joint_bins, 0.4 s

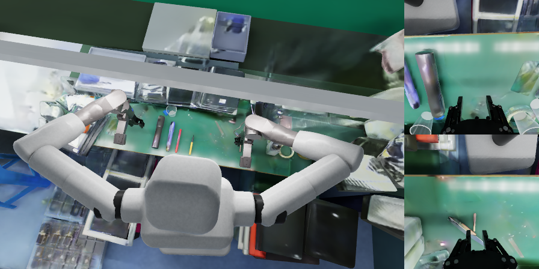R joints 102 59 -128 -118 -19 -24 62, 303 -232 58, 0 -1 -100, 13 99 -1, 22. L joints -105 58 126 -97 33 -55 -45, 385 303 77, -1 0 -100, 13 99 0, 47. Camera -1 -39 1139, 31 1 -95, 3 -100 0

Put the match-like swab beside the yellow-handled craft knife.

116 125 125 135 117 134 116 83 128 128 128 128 128 128 128 171
